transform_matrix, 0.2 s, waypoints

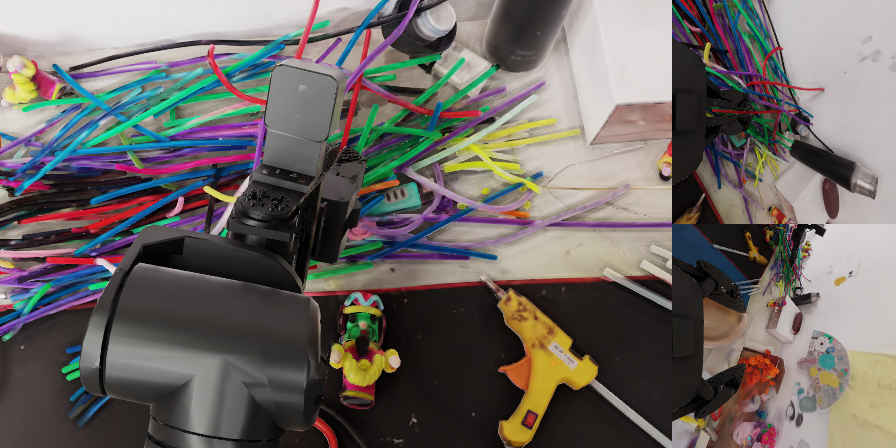R 265 -449 249, 76 30 -58, 37 -93 1, 92. L 469 161 58, 64 -30 -71, -39 -92 4, 3. Camera 151 200 767, 33 -4 -94, -10 -99 0
right matrix: 0.538 0.373 0.756 0.265 0.225 -0.928 0.298 -0.449 0.812 0.009 -0.583 0.249; gripper: 0.092
left matrix: 0.663 -0.389 0.640 0.469 -0.249 -0.920 -0.302 0.161 0.706 0.041 -0.707 0.058; gripper: 0.003

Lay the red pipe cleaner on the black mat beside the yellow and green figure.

left matrix: 0.698 -0.387 0.602 0.444 -0.264 -0.921 -0.287 0.171 0.666 0.042 -0.745 0.064; gripper: 0.000
